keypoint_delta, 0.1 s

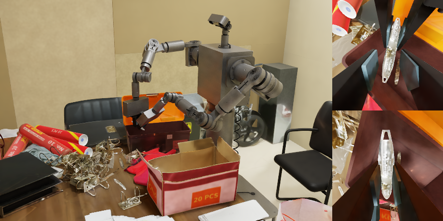R -171 773 1891, 0 100 -1, 75 1 67, 14. L -141 767 1858, -53 74 42, 59 -4 81, 33. Camera 934, 0 34 94, 100 0 0

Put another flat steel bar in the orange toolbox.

R500500500511500509489500490 L500499499497500497502499505
